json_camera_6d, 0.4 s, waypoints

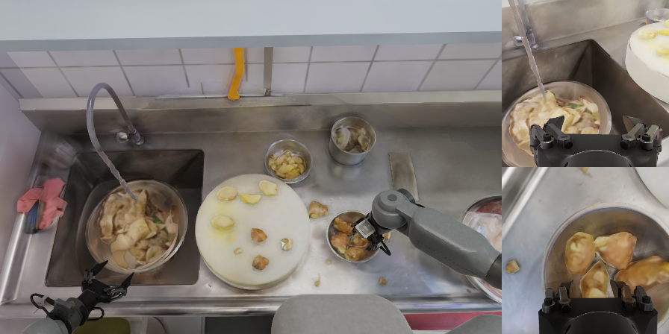R 361 244 1232, 2 46 89, -58 -72 38, 59. L -388 299 1110, 31 -39 87, 92 36 -17, 89. Camera 1255, -1 -45 -89
{"right": {"position": [0.361, 0.244, 1.232], "rotation": [-0.812, 0.524, -0.256, -0.583, -0.716, 0.383], "gripper": 0.059}, "left": {"position": [-0.388, 0.299, 1.110], "rotation": [0.244, -0.851, -0.466, 0.920, 0.355, -0.167], "gripper": 0.089}}

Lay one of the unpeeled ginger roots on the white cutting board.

{"right": {"position": [0.361, 0.240, 1.232], "rotation": [-0.812, 0.526, -0.253, -0.583, -0.719, 0.377], "gripper": 0.058}, "left": {"position": [-0.388, 0.299, 1.110], "rotation": [0.244, -0.851, -0.466, 0.920, 0.355, -0.167], "gripper": 0.089}}
